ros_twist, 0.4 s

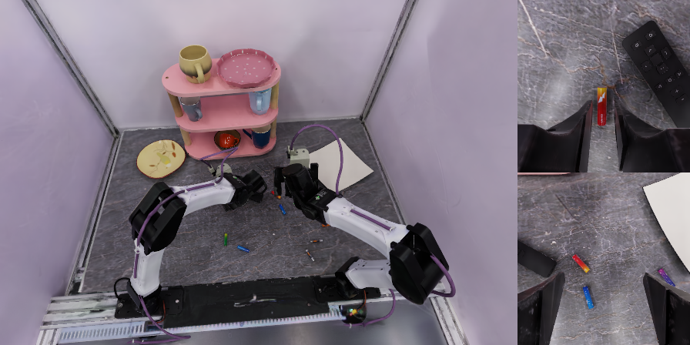R 321 -166 149, 86 1 -50, 2 -100 1, 85. L 325 61 31, 56 34 -75, 48 -87 -4, 21. Camera -176 -25 925, 57 -3 -82, -7 -100 -1

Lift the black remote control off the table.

right_twist: {linear: {x: 0.009, y: 0.033, z: 0.001}, angular: {x: -0.13, y: 0.13, z: 0.20}}
right_gripper: {position: 0.085}
left_twist: {linear: {x: -0.147, y: 0.112, z: 0.100}, angular: {x: -0.01, y: -0.01, z: -0.02}}
left_gripper: {position: 0.022}
